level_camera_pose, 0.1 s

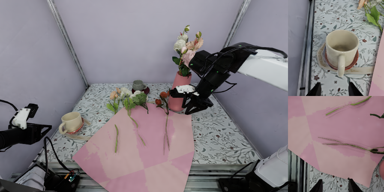R 175 334 309, -40 92 -3, -3 2 100, 37. L -453 408 273, 9 64 76, 99 1 -12, 38. Camera 579, -1 64 77, 100 1 0
R544583327460592497497502600037 L387602318509564576599501488038

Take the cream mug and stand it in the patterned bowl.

R544583327461592497497502600038 L389596318513563577599500484038
